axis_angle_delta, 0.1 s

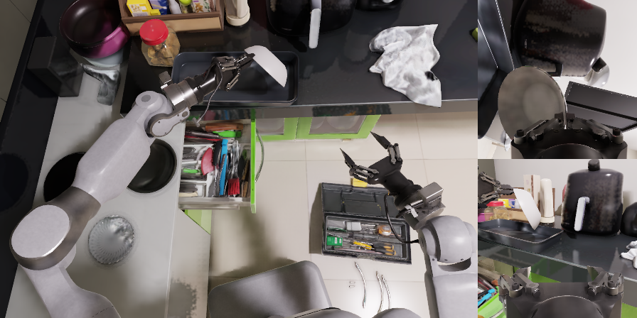R 423 -340 192, 95 21 -25, 23 -97 3, 88. L 682 -156 298, 31 -95 -4, 25 4 97, 3. Camera 146 -37 1004, 37 -1 -93, -26 -96 -10

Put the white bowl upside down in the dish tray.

left position: 1.2 -1.3 -0.1; rotation: -0.11 -0.98 -0.19 5.5; gripper: 0.0
